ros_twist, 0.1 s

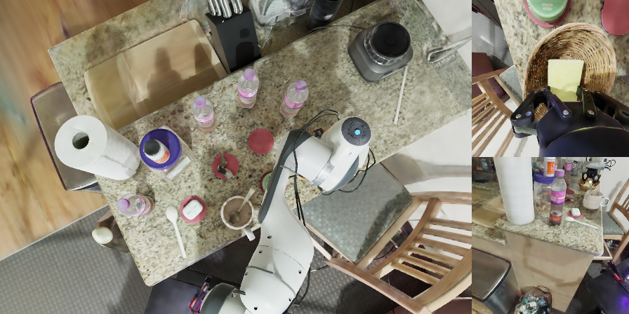R 734 -126 20, 0 0 -100, 81 58 0, 59. Camera 487 80 1079, 16 5 -99, 28 -96 0

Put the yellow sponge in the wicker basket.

twist: {linear: {x: -0.002, y: 0.002, z: 0.019}, angular: {x: -0.07, y: -0.02, z: 0.00}}
gripper: {position: 0.080}
